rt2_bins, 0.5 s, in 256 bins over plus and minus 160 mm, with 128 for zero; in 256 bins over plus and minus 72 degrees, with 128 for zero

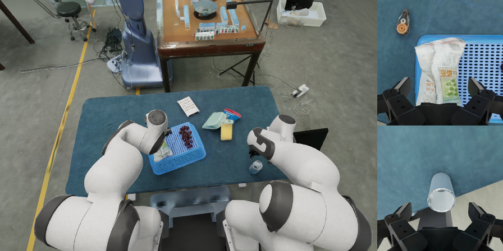R 295 -374 141, -21 8 -97, -34 -94 0, 85. L 418 178 194, 19 15 -97, 35 -93 -7, 85. Camera -32 4 1146, 48 0 -88, -2 -100 -2

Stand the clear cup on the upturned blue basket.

0 118 130 84 128 128 128 0 128 128 128 128 128 128 1
